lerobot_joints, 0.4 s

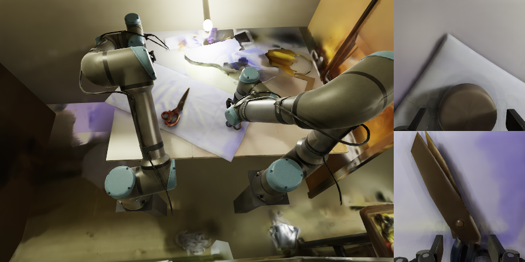R joints -58 -96 -137 -37 92 65, 392 -209 25, 0 0 -100, -54 -84 0, 55. L joints -80 -138 -67 -66 91 7, 778 313 26, 0 0 -100, 5 -100 0, 87. Camera -193 23 980, 46 -1 -89, -4 -100 -1
{"right_j1.pos": -57.6, "right_j2.pos": -96.0, "right_j3.pos": -136.7, "right_j4.pos": -37.0, "right_j5.pos": 91.5, "right_j6.pos": 64.6, "right_grip.pos": 63, "left_j1.pos": -79.8, "left_j2.pos": -138.3, "left_j3.pos": -67.4, "left_j4.pos": -65.6, "left_j5.pos": 91.1, "left_j6.pos": 7.3, "left_grip.pos": 99}

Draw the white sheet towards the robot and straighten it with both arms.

{"right_j1.pos": -58.8, "right_j2.pos": -91.2, "right_j3.pos": -135.0, "right_j4.pos": -43.7, "right_j5.pos": 91.5, "right_j6.pos": 63.4, "right_grip.pos": 63, "left_j1.pos": -78.9, "left_j2.pos": -136.0, "left_j3.pos": -66.6, "left_j4.pos": -68.8, "left_j5.pos": 91.2, "left_j6.pos": 11.9, "left_grip.pos": 99}
